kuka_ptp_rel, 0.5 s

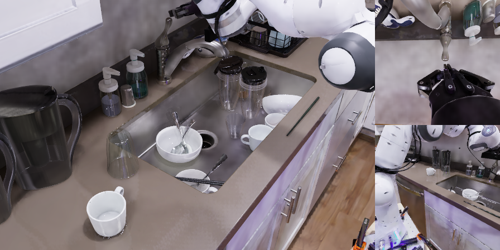R joints -8 30 3 -80 62 169 -67, 883 -114 274, 90 10 -42, -11 99 0, 6. Camera -15 687 768, 56 -54 -62, -69 -72 0

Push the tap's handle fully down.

PTP_REL {A1 1.89, A2 7.33, A3 -2.32, A4 9.43, A5 -2.87, A6 -1.24, A7 4.19}
GRIP(6.0)
